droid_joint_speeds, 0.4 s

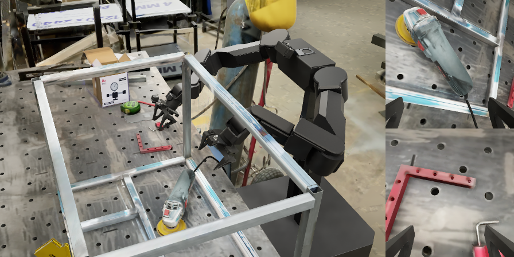R joints -63 36 75 -93 -68 -50 49, 580 -183 76, 66 5 -75, 9 -100 1, 74. L joints 75 -53 -63 105 104 67 -47, 529 293 217, 60 -15 -78, 28 -88 39, 89. Camera 996 1425 1175, -28 -78 -56, -94 34 0

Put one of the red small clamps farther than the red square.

[0.07, 0.31, -0.04, -0.07, -0.11, 0.41, -0.02, 0.24, 0.00, 0.00, 0.00, 0.00, 0.00, 0.00, 0.00, 0.10]
